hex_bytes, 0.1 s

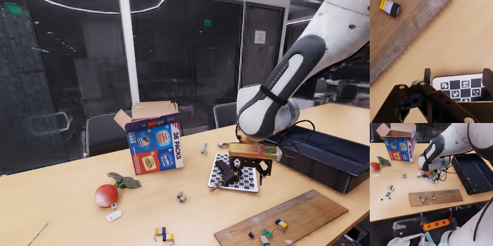R 226 421 554, 6 100 -5, -92 8 38, 71. Camera 506, -1 32 95, 100 2 0

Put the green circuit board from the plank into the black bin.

87D7718007F18038B2310
